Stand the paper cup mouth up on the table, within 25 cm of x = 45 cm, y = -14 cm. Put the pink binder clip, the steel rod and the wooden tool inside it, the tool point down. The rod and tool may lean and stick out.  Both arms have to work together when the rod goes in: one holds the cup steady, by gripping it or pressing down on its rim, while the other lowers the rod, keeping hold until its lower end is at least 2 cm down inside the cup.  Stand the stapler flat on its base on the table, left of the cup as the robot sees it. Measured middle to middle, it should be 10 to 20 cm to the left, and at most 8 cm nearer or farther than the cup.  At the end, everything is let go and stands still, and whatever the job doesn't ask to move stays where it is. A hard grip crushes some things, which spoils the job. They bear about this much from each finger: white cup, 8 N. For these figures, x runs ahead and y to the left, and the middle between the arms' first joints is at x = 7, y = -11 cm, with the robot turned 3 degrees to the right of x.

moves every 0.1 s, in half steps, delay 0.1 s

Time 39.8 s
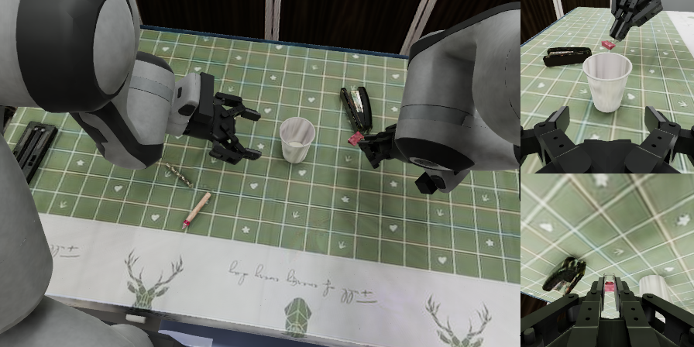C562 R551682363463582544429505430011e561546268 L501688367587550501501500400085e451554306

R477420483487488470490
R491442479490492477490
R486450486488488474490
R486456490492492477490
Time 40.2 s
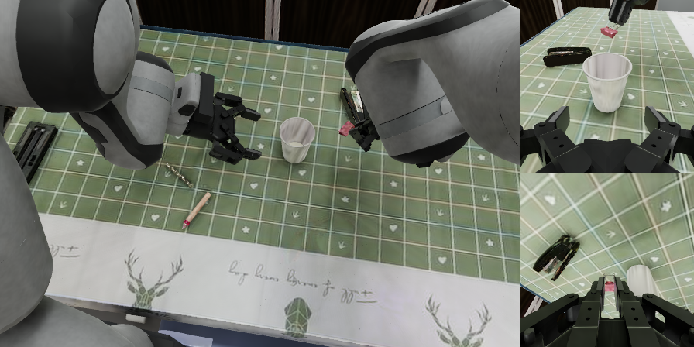C562 R547675363470589534436508424011e558543261 L501688367587550501501500400085e451554306

R467454495490488473490
R470460493492492479490
R449464498488486476490
R432468503483480472490
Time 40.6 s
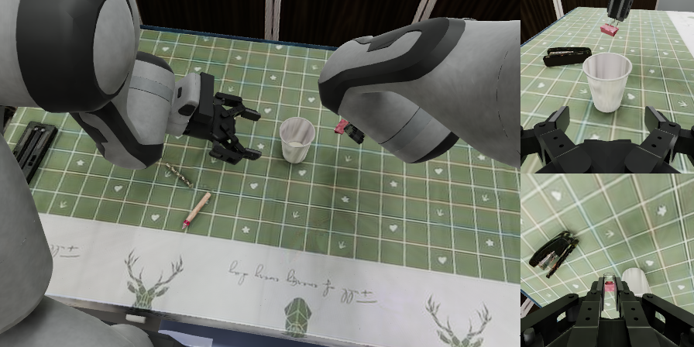C562 R543673363478594526443509418011e557542260 L501688367587550501501500400085e451554306

R419468511479476471490
R418470519479478473490
R431474523484482478490
R446478527487486480490
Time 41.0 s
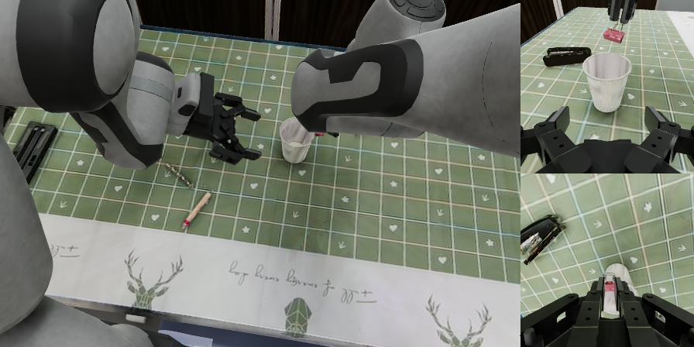C562 R531670363488598512456506410011e556543261 L501688367587550501501500400085e451554306

R459482525489488482490
R467480522491490483490
R471480521494492487490
R477478518494494489490
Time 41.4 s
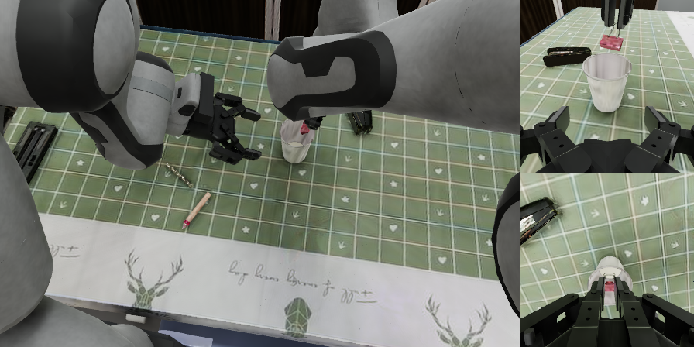C562 R525670365493600504463502407011e554545266 L501688367587550501501500400085e451554306

R482478515496496490490
R484476515498496490490
R484476513498496488490
R482474513498496488490
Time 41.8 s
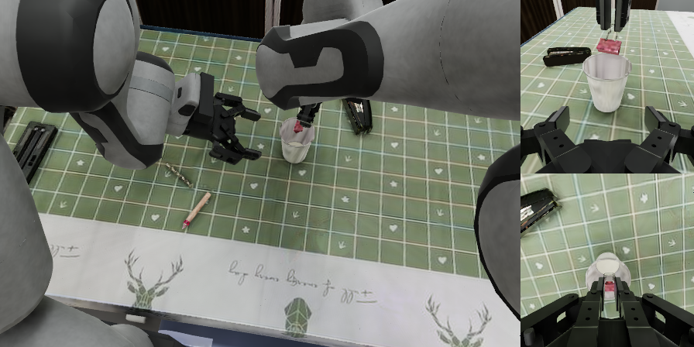C562 R522670366495600500467499406011e553546268 L501688367587550501501500400085e451554306

R484476511500498490490
R490476512503500491490
R495478509503502493490
R501478508503502493490
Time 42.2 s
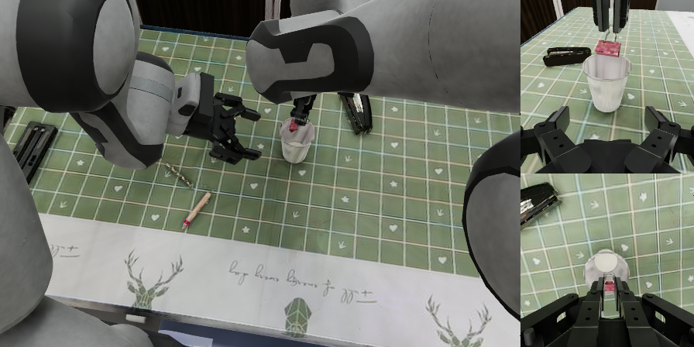C562 R520669366497600498469497405011e552547270 L501688367587550501501500400085e451554306

R501478508505502493490
R501478508505502493490
R501480506505502495490
R500484500
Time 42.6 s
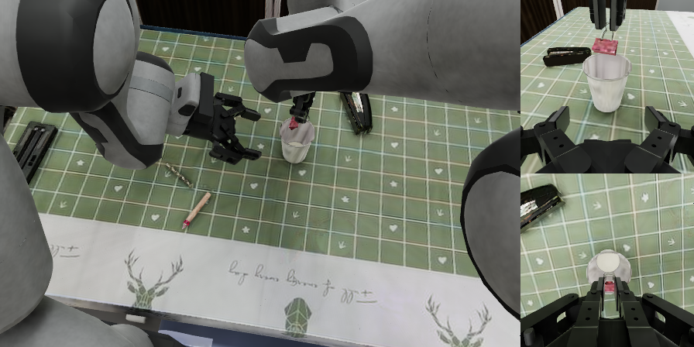C562 R520668368499600499469499405011e552547270 L501688367587550501501500400085e451554306

R504488497
R505492495
R505494493
R505498493
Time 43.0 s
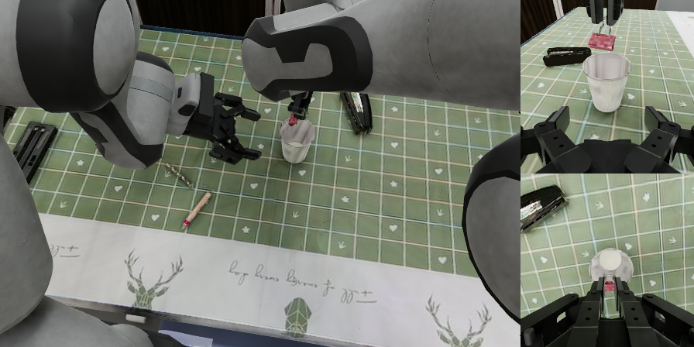C562 R520667368500600500468500405011e552547269 L501688367587550501501500400085e451554306

R505502493
R503504493
R503504495
hold
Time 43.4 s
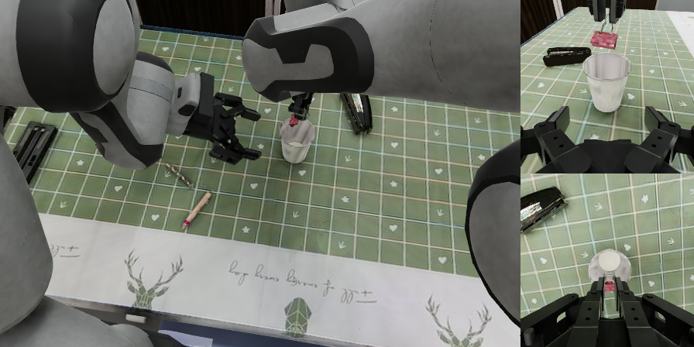C562 R520667367500600500468500405011e552546268 L501688367587550501501500400085e451554306

hold
hold
R499500504
R499500504
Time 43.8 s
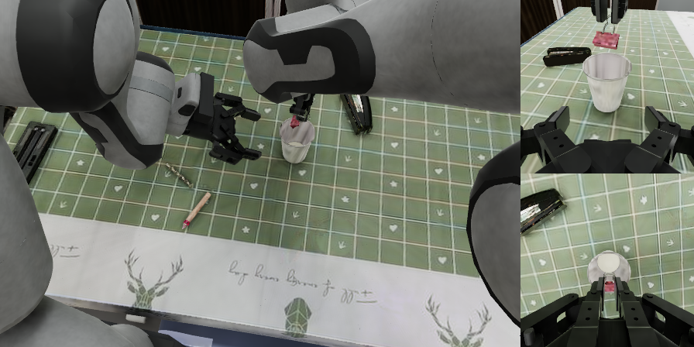C562 R520667367500600500468500405011e552546268 L501688367587550501501500400085e451554306

R496500503
R496500503
R496500503
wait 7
R500512500
R500524500
R498548500
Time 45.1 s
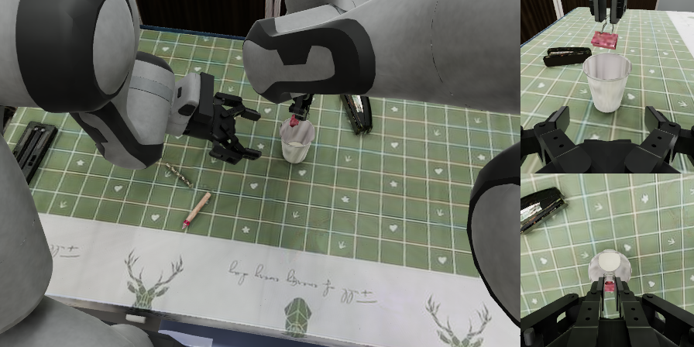C562 R520667367500600501468501405011e552546269 L501688367587550501501500400085e451554306

R498568502
R499564504
R499564506
R499558508
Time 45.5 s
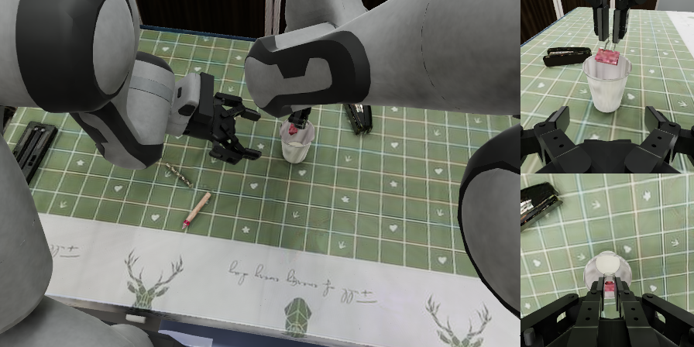C562 R520674366499600500469500405011e552548272 L501688367587550501501500400085e451554306

R499552508
R501542508
R501538508
R503532508
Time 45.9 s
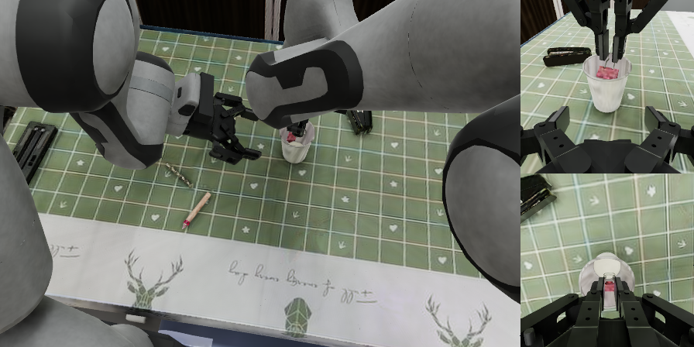C562 R519680366499600500469500405011e552550275 L501688367587550501501500400085e451554306

R503530508
R503530508
R503528508
R503526508
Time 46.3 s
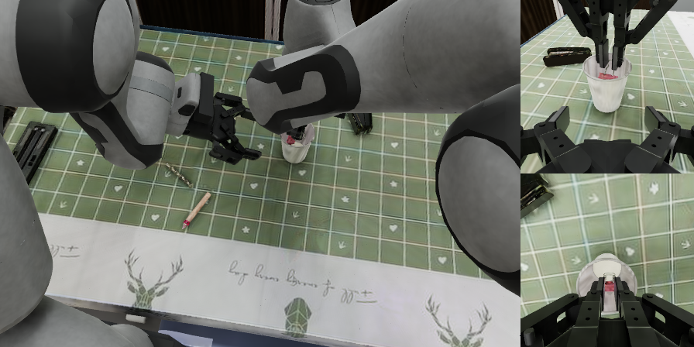C562 R519683366499600500469500405011e551551277 L501688367587550501501500400085e451554306

R503526508
R503522508
R503518508
R503514508
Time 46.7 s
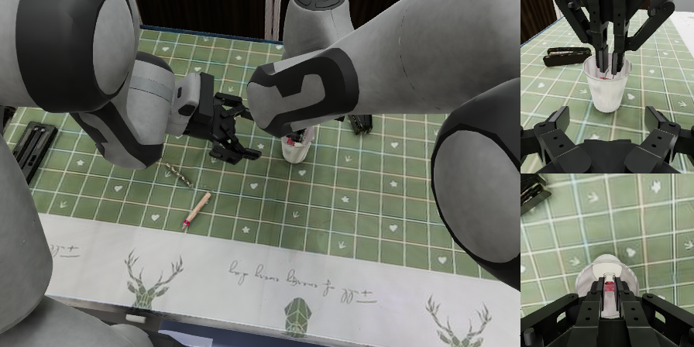C562 R519685366499600500469500405011e551552278 L501688367587550501501500400085e451554306

R503512508
R503510508
R499508506
R497504507
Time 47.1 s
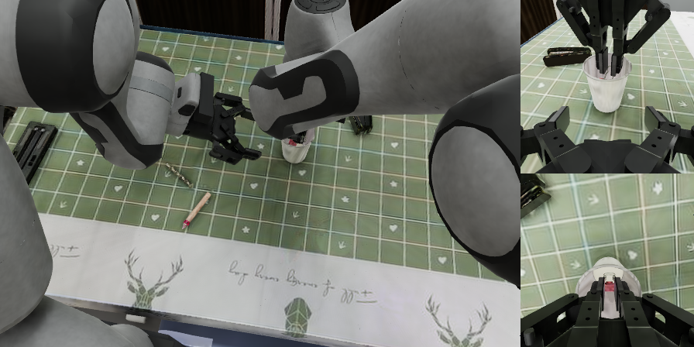C562 R520686367500600500468500405011e551552279 L501688367587550501501500400085e451554306

R495500505
R495498505
R496498503
hold
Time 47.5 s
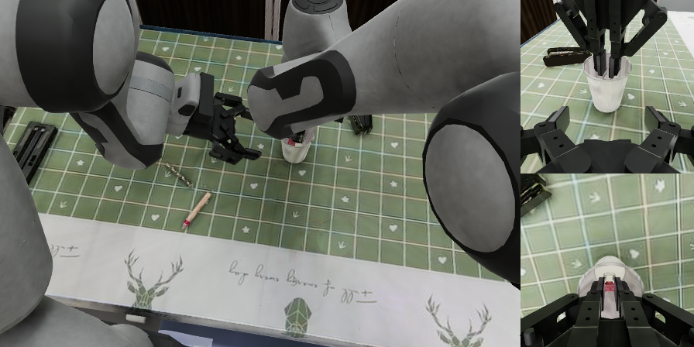C562 R519686368500600501468501405011e551553279 L501688367587550501501500400085e451554306

hold
R504500497
R504500497
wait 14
R500498498500500500514 L498498500501500506460
